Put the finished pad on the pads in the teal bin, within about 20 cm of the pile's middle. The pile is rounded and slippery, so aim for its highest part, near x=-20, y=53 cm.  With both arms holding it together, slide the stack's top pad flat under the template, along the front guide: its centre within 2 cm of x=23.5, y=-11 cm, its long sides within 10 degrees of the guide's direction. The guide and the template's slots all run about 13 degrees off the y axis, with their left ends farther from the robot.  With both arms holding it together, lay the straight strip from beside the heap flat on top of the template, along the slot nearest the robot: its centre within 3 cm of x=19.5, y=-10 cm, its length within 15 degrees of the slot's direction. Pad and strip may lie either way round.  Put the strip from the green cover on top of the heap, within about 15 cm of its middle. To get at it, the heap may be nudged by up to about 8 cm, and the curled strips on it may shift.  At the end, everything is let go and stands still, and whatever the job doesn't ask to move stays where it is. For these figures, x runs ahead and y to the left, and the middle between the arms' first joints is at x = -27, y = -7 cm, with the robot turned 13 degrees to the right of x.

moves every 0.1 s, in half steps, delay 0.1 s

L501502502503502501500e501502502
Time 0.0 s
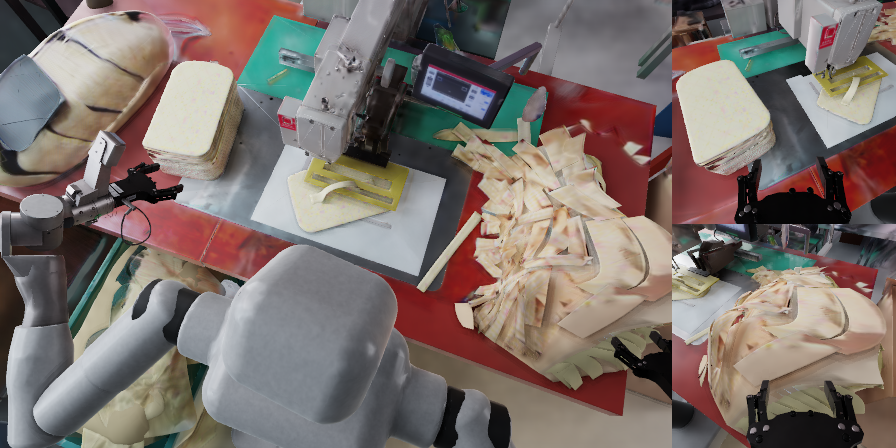C569 R641713273489560579599501513070e580679177 L408711360554559560575499434071e379694241

L508510510506506504500e502510506
L518522519511510507500e504522511
L533530526517516511500e507534519
L548538531522524513500e509542524
L568540533527532516500e511548530
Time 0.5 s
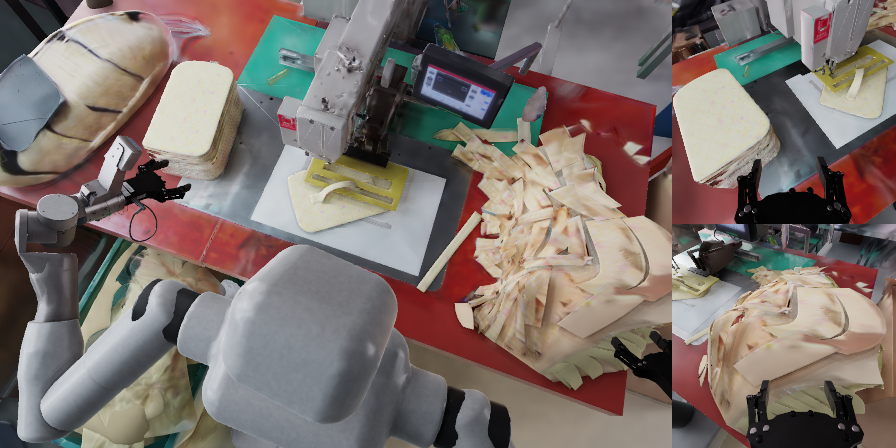C569 R641713273489560579599501513070e580679177 L413717365556556561566515426071e380700245

L586542530532536518500e513552536
L607540524535542519500e517552541
L624538518535548519500e517554547
L635534508537554520500e518552553
L642530497540556521500e520548554
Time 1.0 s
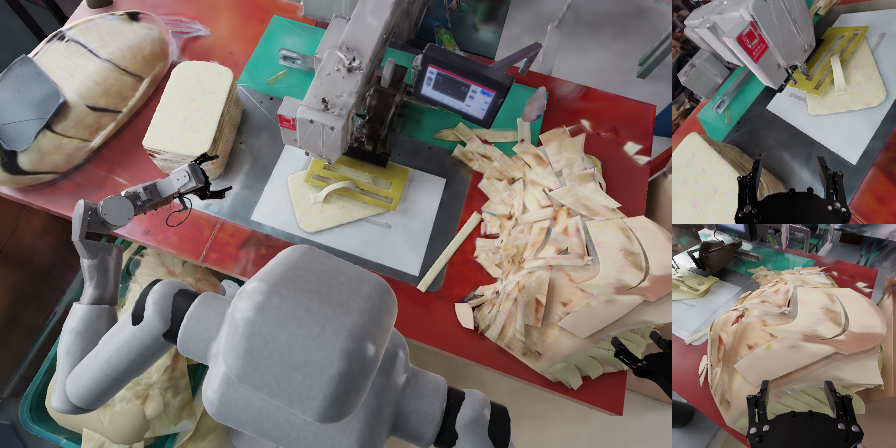C569 R641713273489560579599501513070e580679177 L439728371568551553526551418071e384712255

L641526484538556522500e520542554
L636524475537556520500e520536554
L622520467535554519500e519532551
L605520465530548517500e517526545
L584516467526540514500e514518538
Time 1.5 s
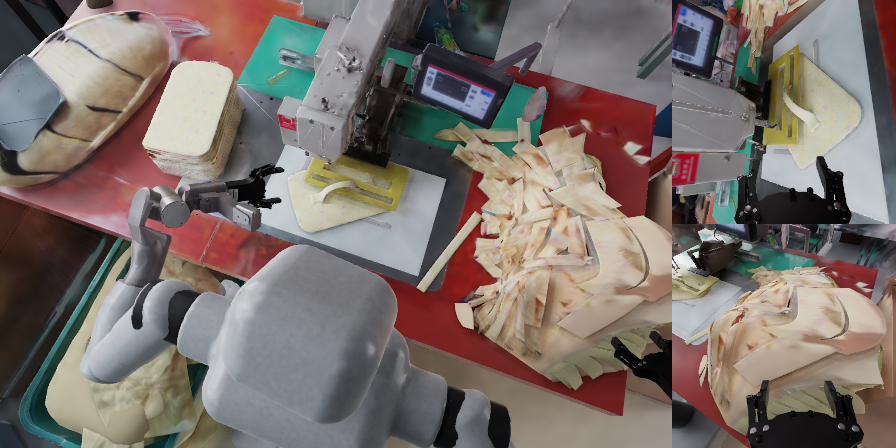C569 R641713273489560579599501513070e580679177 L471735364579551534477576439071e388721266

L560512473519530510500e510512526
L534506483511518507500e506508517
L513502495505506502500e503502508
hold
hold
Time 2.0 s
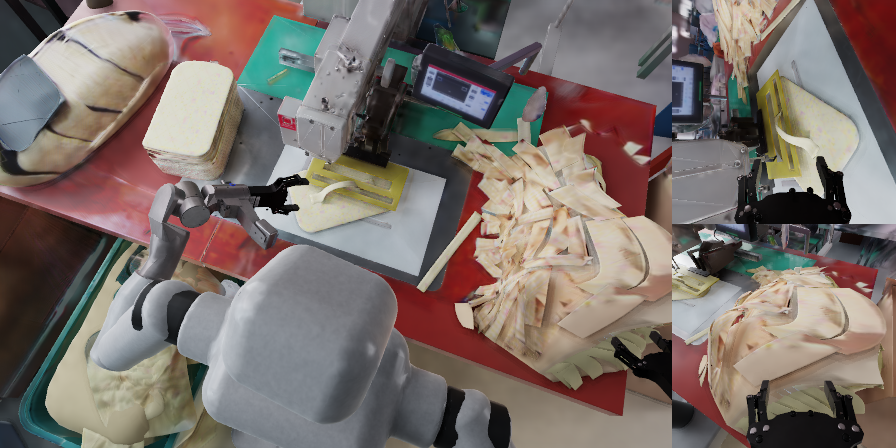C569 R641713273489560579599501513070e580679177 L479737361581552528466580451071e390723271

hold
hold
L510506505504504500500e501502508
L534514522515510501500e509510531
L566524535528520500500e520518554
L591534528534530500500e528520571
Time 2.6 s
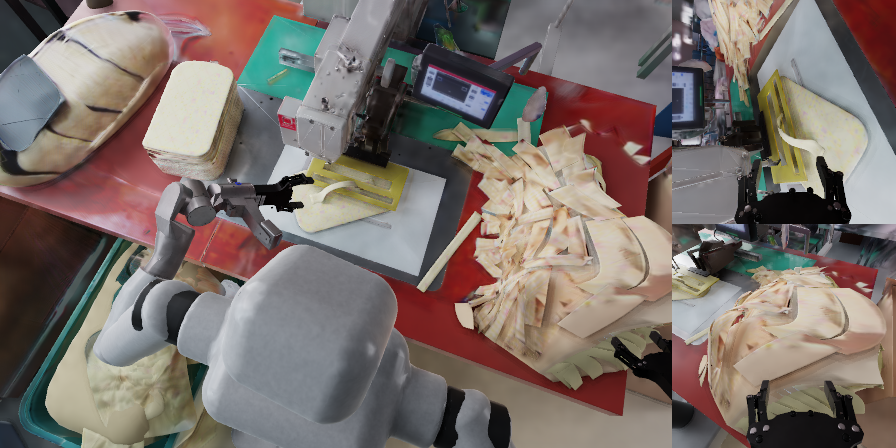C569 R641713273489560579599501513070e580679177 L485739365582549528462585463071e392724277

L600540510533538503500e530516576
L588538495527536505500e526510569
L557526494516526503500e517504547
L524512495504512500500e508502523
L505502502
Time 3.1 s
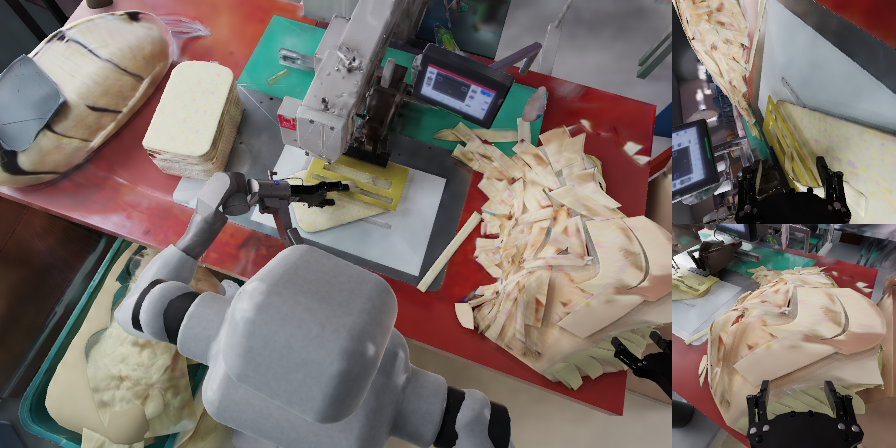C569 R641713273489560579599501513070e580679177 L502747365587547517454588490071e397727289

hold
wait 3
L497506499500500500488
L496514500500500500488
L496512500500500500492
L497510499500500500487
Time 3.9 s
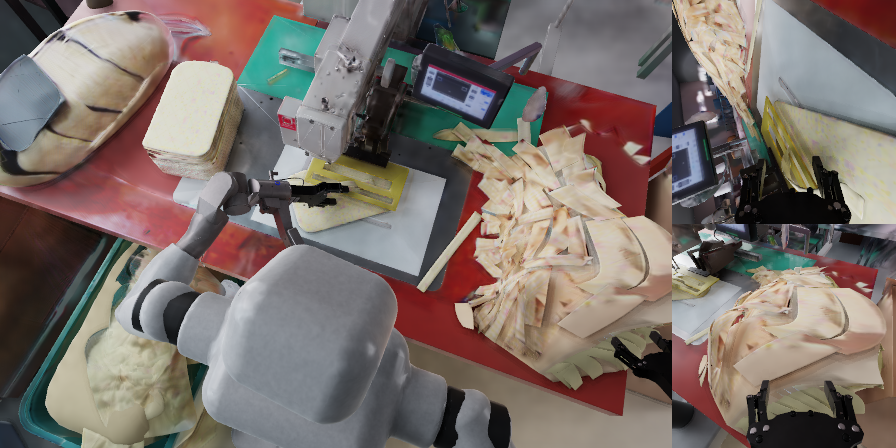C569 R641713273489560579599501513070e580679177 L502749365587547517454588491060e397727290

L497510499500500500488
L496510500500500500492
L496510500500500500487
L496510500500498500488
L497510499498498501492
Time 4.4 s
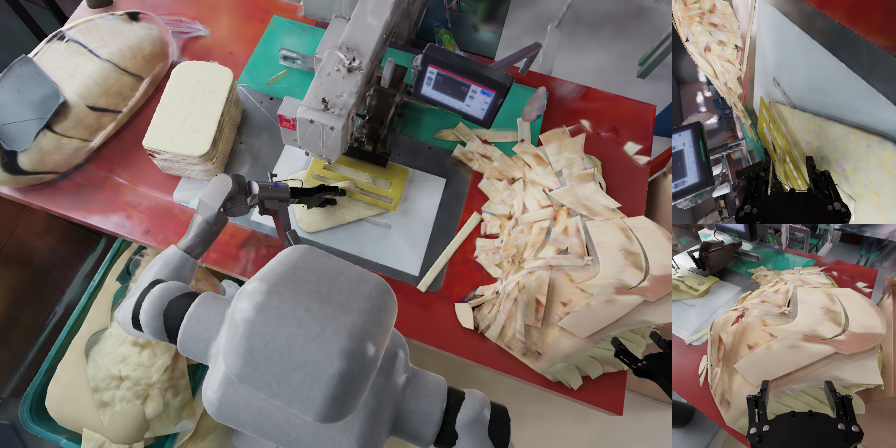C569 R641713273489560579599501513070e580679177 L501751365587547517454588492038e397727289

L497508499
L498506501499500498488
L498508501499500498488
L497508499500500500492
L497506499
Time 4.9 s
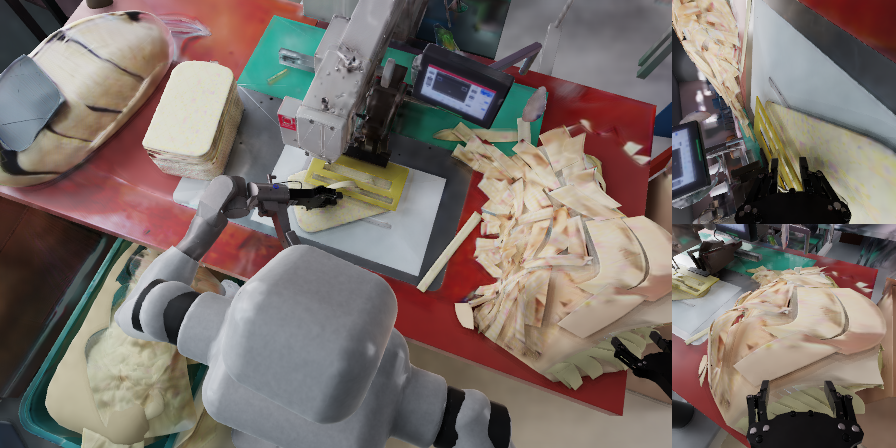C569 R641713273489560579599501513070e580679177 L501753365587547517454588491026e397727288

L499506498
L500508500
L500508500
L499506498
L501504497
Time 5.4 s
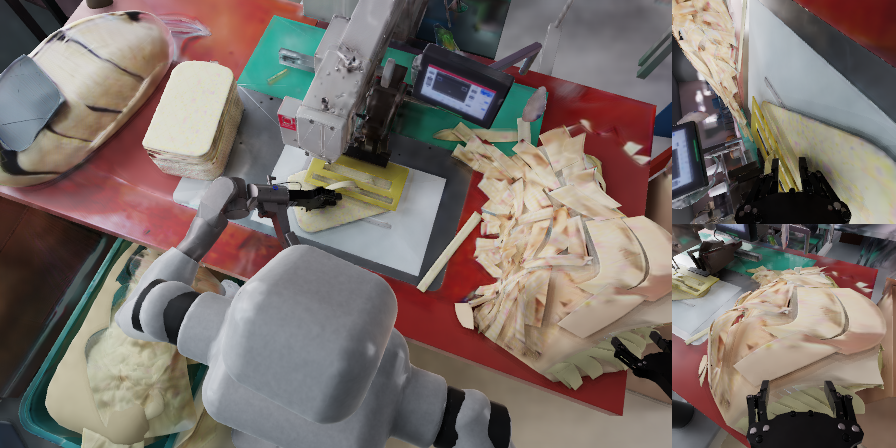C569 R641713273489560579599501513070e580679177 L500755365587547517454588491025e397728288

L501506497
L501508497
L501508497
L499508498
L499508498
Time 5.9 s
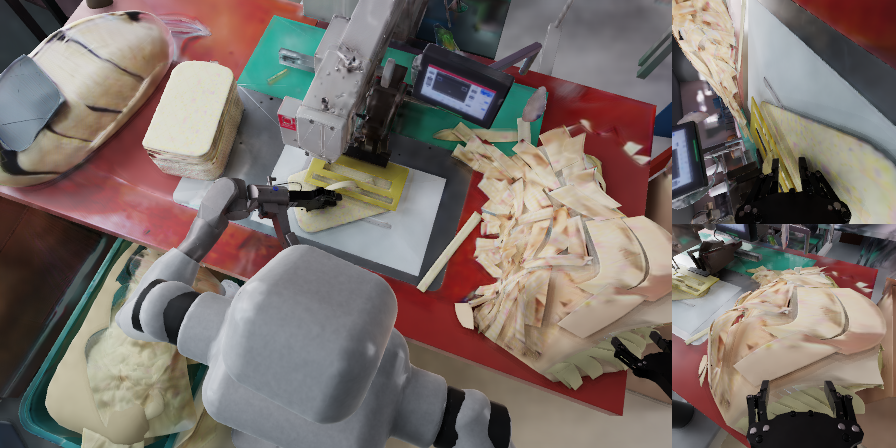C569 R641713273489560579599501513070e580679177 L501755365587546517454589492024e397728288

L499508498
L499508498e493496505
L499506498e493496505
L499506498
L499506498
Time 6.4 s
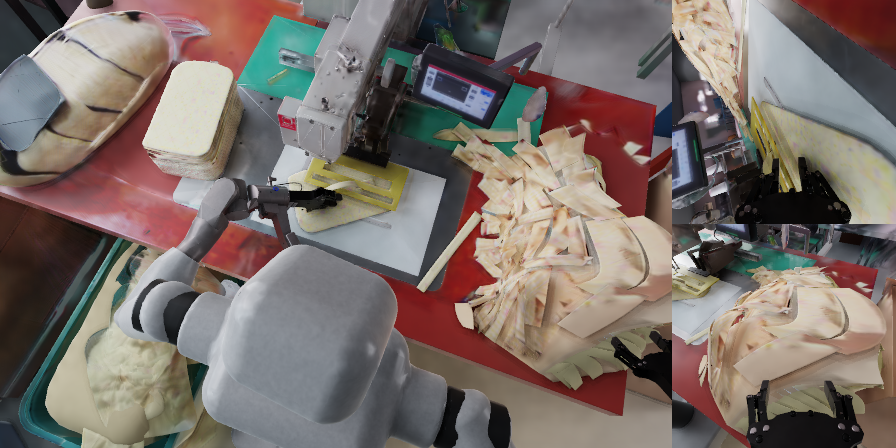C569 R641713273489560579599501513070e580679177 L501755365587546517455589491024e397727288

L499506498
L499504498
L499504498
L499504498
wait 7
L495504493
L492506490
L491510486
L490512485
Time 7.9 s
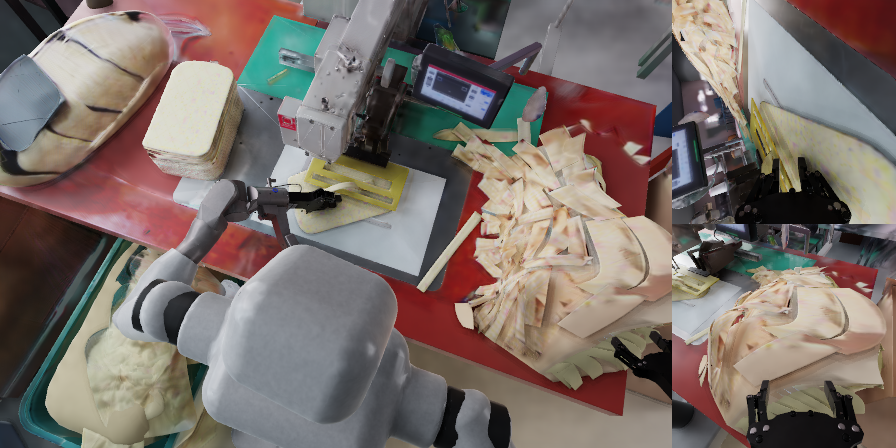C569 R641713273489560579599501513070e580679177 L500755364587546518455589492023e396727286

L486512480
L480512475
L479512473
L479512472
L479512472
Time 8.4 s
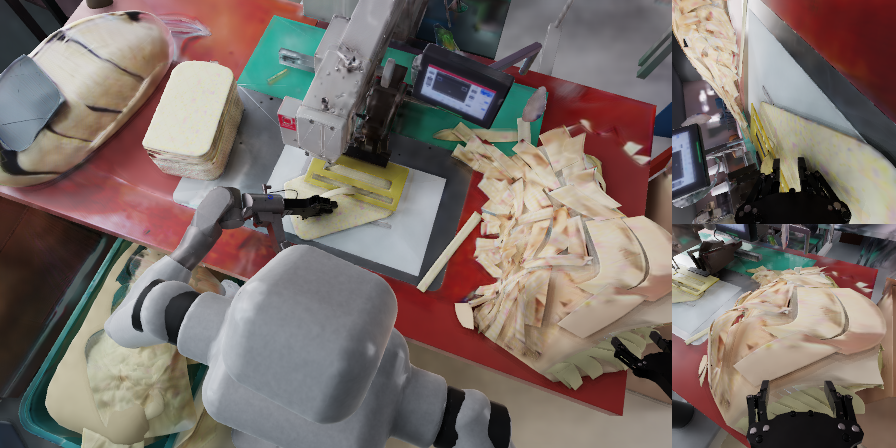C569 R641713273489560579599501513070e580679177 L497755359587545518455589492022e393725282

L479512473
L479512473
L479512473
L479512473
L479512472
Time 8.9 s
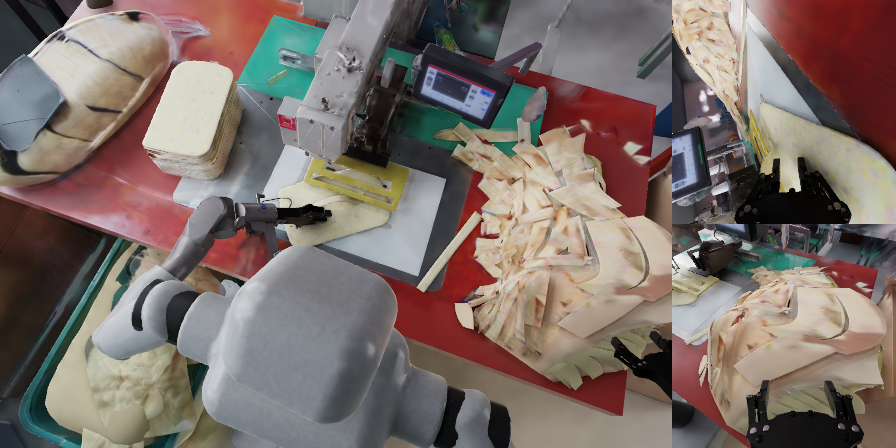C569 R641713273489560579599501513070e580679177 L494756354587545518456589492022e390723276

L479512472
L479512472
L479512472
L481512471
L481510471
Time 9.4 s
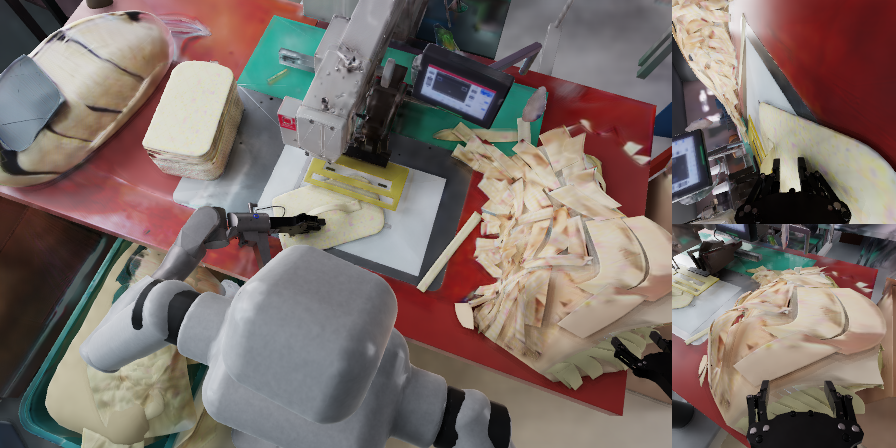C569 R641713273489560579599501513070e580679177 L490756348587545518456589492022e386719270

L479510472
L479512472
L479510473
L481512473
L481512473
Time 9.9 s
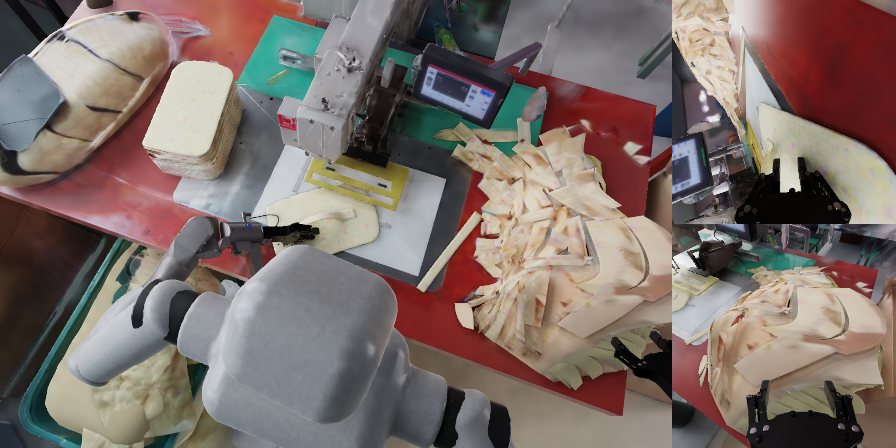C569 R641713273489560579599501513070e580679177 L486756342587545518455589492022e384716264

L479512472e482474481
L479512472e482474481
L479512472
L479512472
L479512472
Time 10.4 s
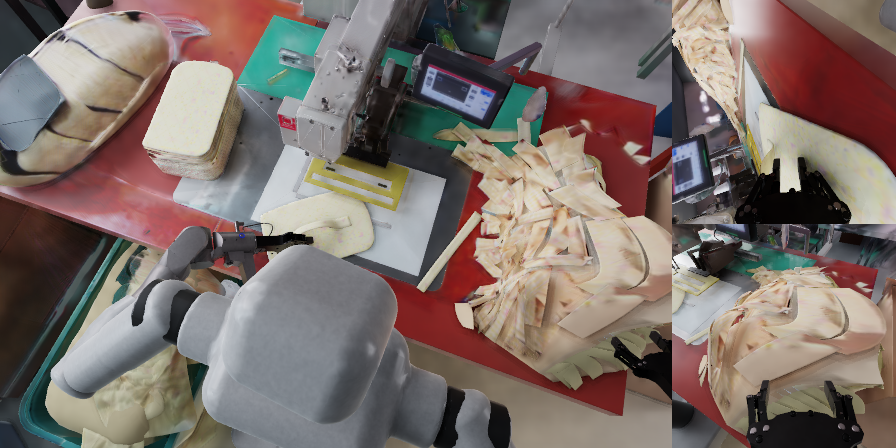C569 R641713273489560579599501513070e580679177 L482756336587545518455589492022e381711259

L481512471
L481510471
L479510472
L479512472
L479510473
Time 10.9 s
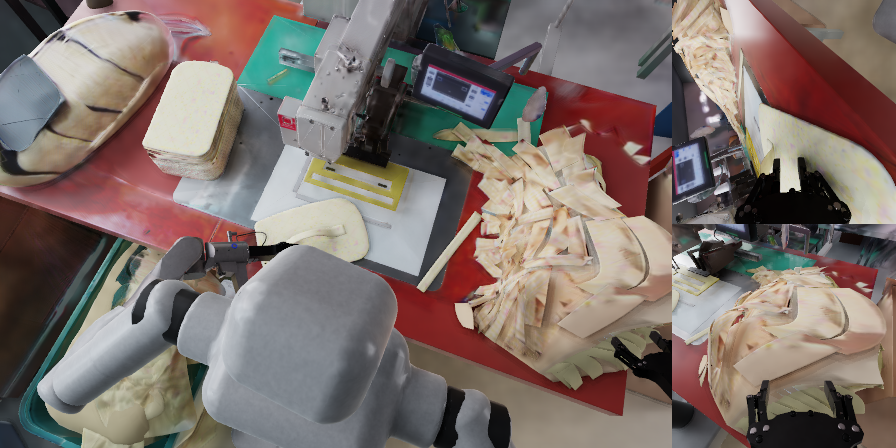C569 R641713273489560579599501513070e580679177 L478756330587545518456589492022e380706253

L479510472
L479512472
L479512473
L479510473e490470485
L479510472e490470485
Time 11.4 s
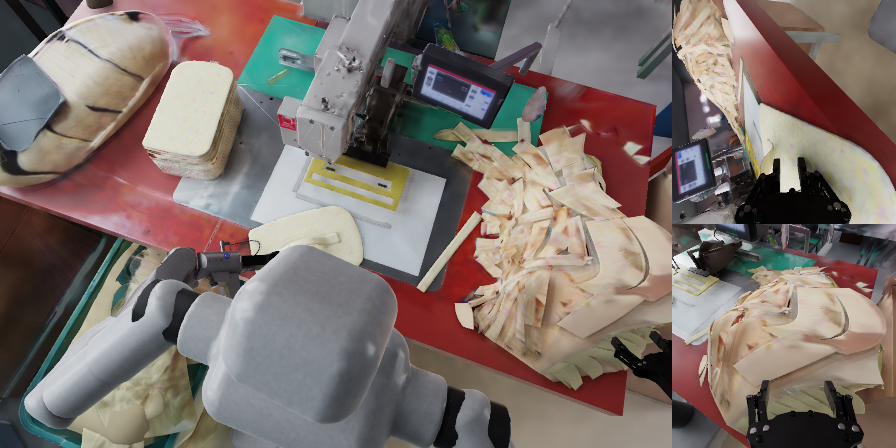C569 R641713273489560579599501513070e580679177 L475757324587545518456589492022e379701247

L479510472
L479510473
L479510473
L479508473
L479508473
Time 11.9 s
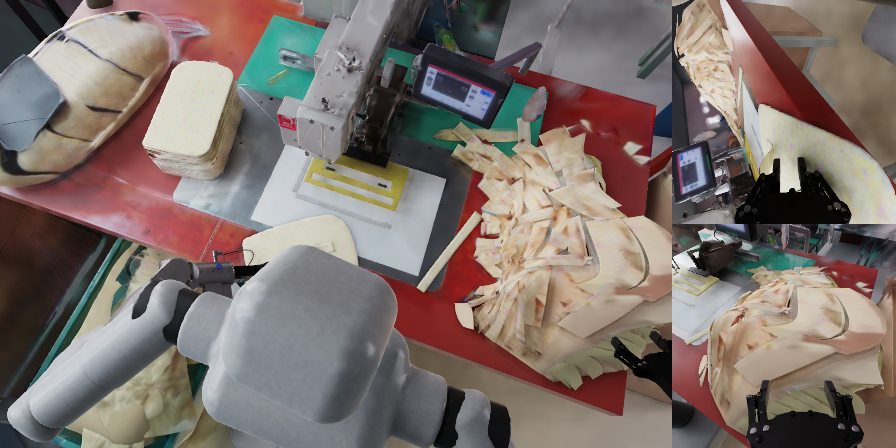C569 R641713273489560579599501513070e580679177 L471757318587545517455589492022e378694243

L480508475
L480508475
L480508475
L479508473
L485508482
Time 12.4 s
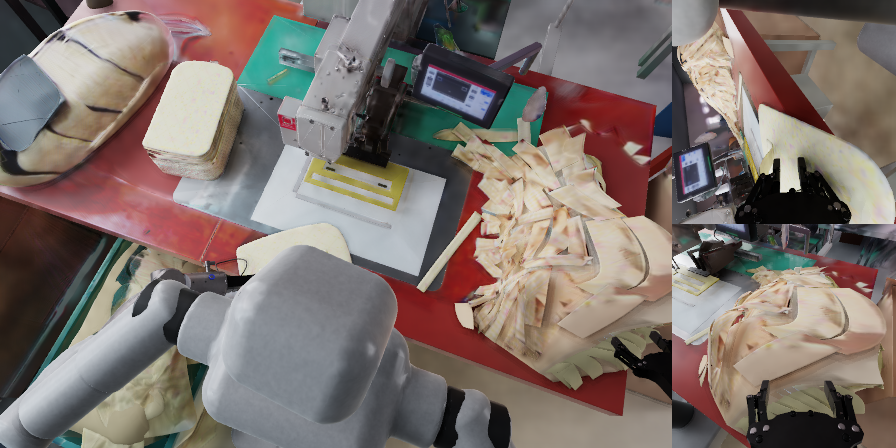C569 R641713273489560579599501513070e580679177 L467757312587545517455589492022e378689239

L491500493
L492494496e513498482
L495486498e514498480
L498480501
L498474494501500497505
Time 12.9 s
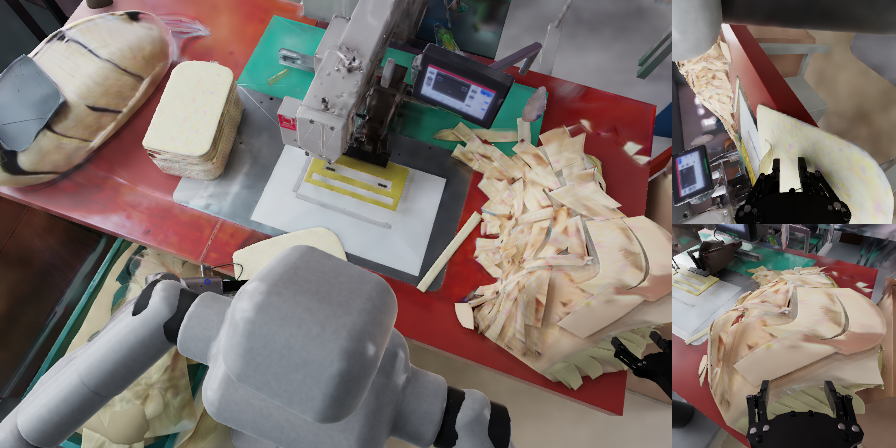C569 R641713273489560579599501513070e580679177 L465756310586548516453588491023e380686235

L497474486501500497505
L497474482501498497507
L498474484501498497505e522480468
L496474484502500499507e524484468
L497472486503498497505
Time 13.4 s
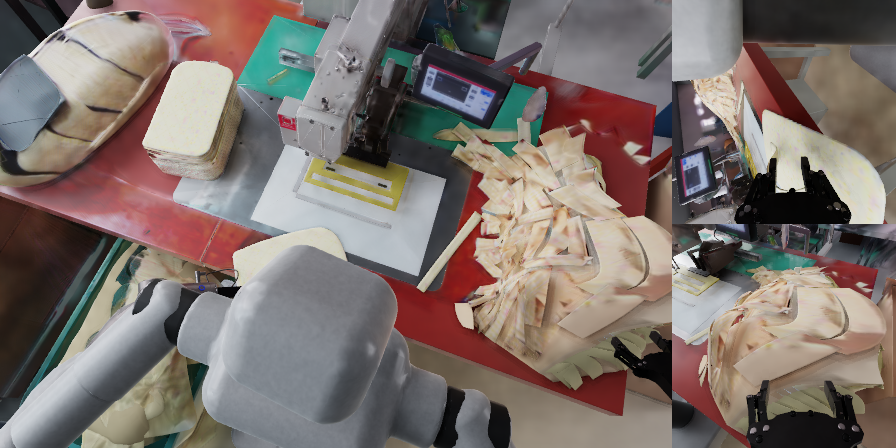C569 R641713273489560579599501513070e580679177 L464752304586548516453588490033e382681231

L500478494
L500488500
L504490505
L504490505
L505490507
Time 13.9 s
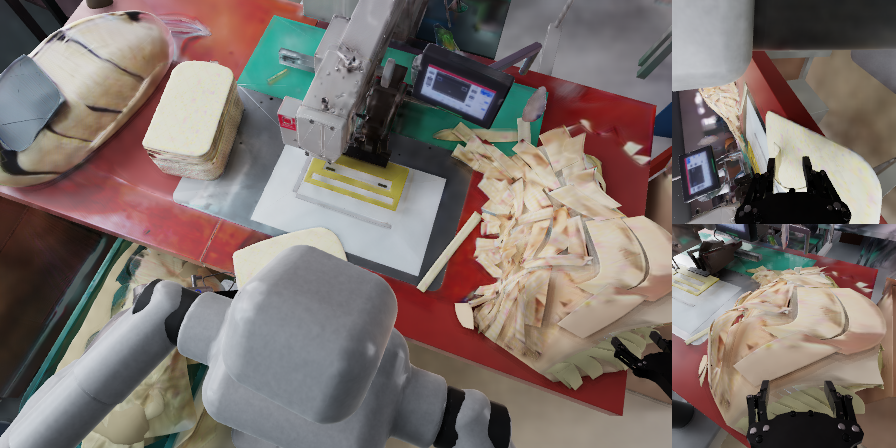C569 R641713273489560579599501513070e580679177 L463751303586548517454588490035e384678228

L505492507
L502494506
L501496504
hold
hold
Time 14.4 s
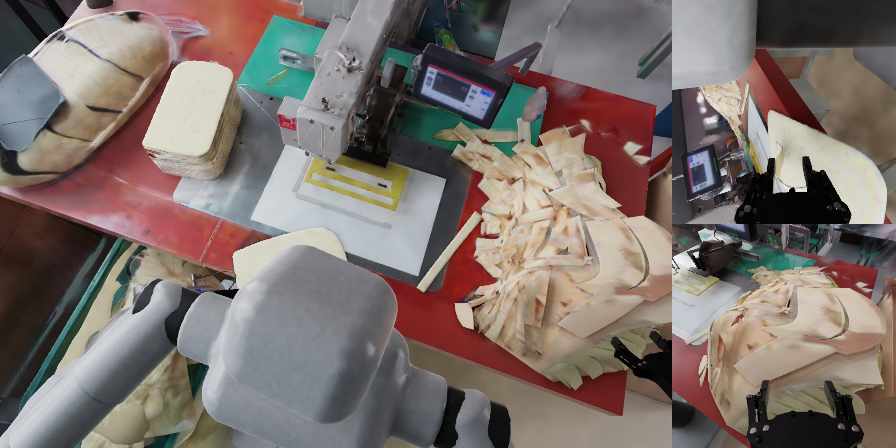C569 R641713273489560579599501513070e580679177 L464750304587547517454588491035e383678229

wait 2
L496500501e497498503
L485502506500498494500e487496511
L468508512500494487500e477492524
L450516514501490485500e469488531
L437516515502490482500e465486538
L428514512505490483500e465486543
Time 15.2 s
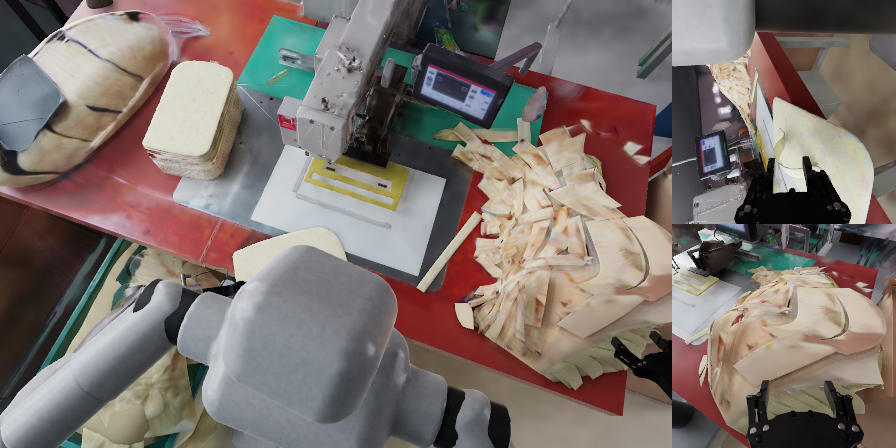C569 R641713273489560579599501513070e580679177 L457749307590536523465593491035e379677233

L423512511507492485500e467486542
L428510507507496489500e472488540
L440508505506498493500e478490534
L462504501e486492520
L484504497e495494508
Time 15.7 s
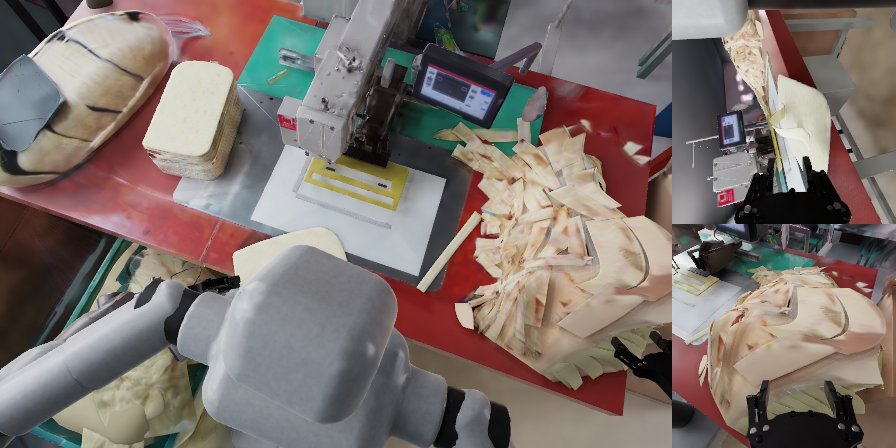C569 R641713273489560579599501513070e580679177 L440750311593523530477597496035e372674242

L495502498
hold
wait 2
L492512495500496494500e496508508
L474532482499490485500e490520525
L459552464498490484500e484528538
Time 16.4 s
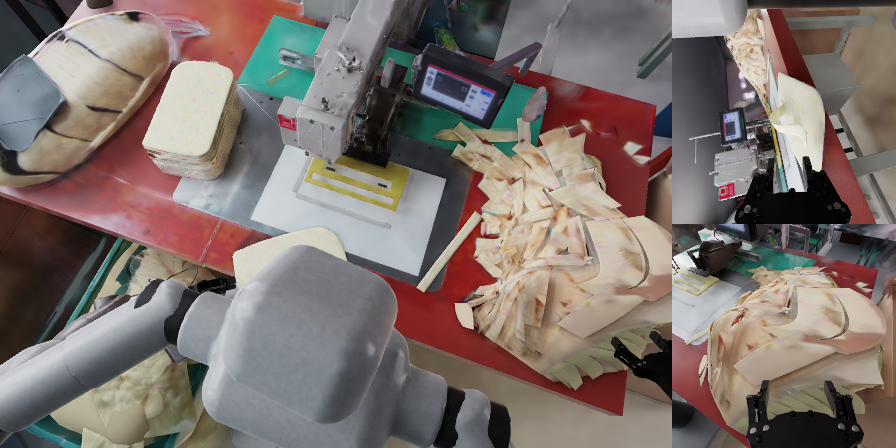C569 R641713273489560579599501513070e580679177 L438751310593519533481598496035e371674244

L462550461498494490500e487524535
L482528479e494512517
L496508495
hold
hold
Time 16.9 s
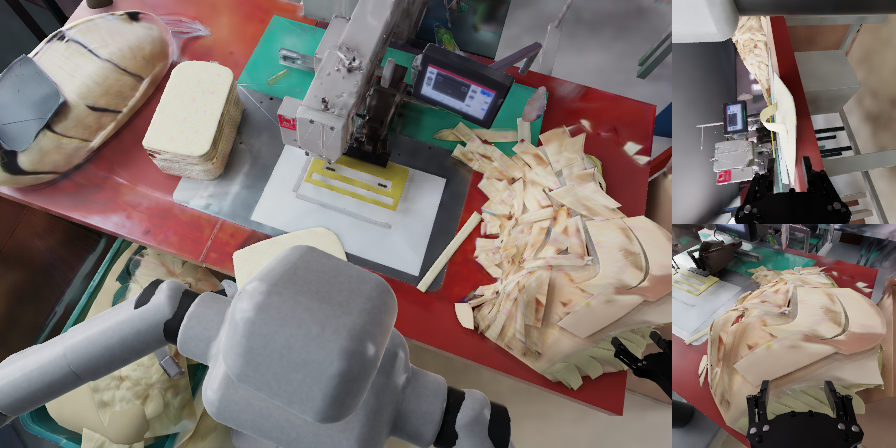C569 R641713273489560579599501513070e580679177 L432758305592514536487599495035e369679250

hold
L509504501501500497500
L517508505502500493500
L522510507503500490500
L520512508503500490500
L520512508503500490500
L522510507504500492500
